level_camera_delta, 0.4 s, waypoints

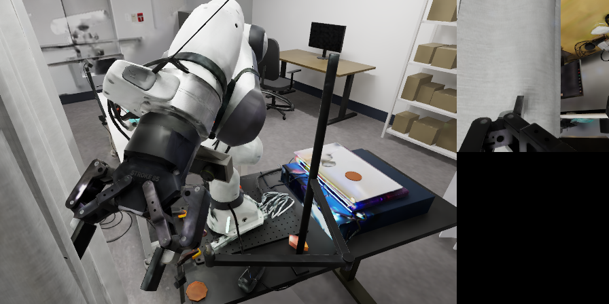R -116 238 168, -30 56 -77, 93 1 -36, 87. Camera 836, 0 51 86, 100 0 0

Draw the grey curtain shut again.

R501500503500500500501
